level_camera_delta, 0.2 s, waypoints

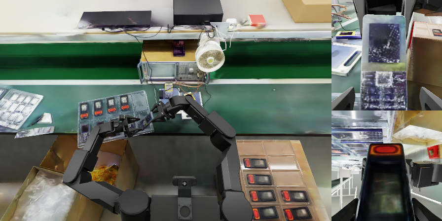R -103 962 611, -85 48 -21, 24 0 -97, 53. L -180 1002 588, 97 10 22, 23 -3 -97, 67. Camera 1860, -2 83 56, 100 3 0

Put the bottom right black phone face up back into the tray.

R500500500500500500489 L508491507503499499501
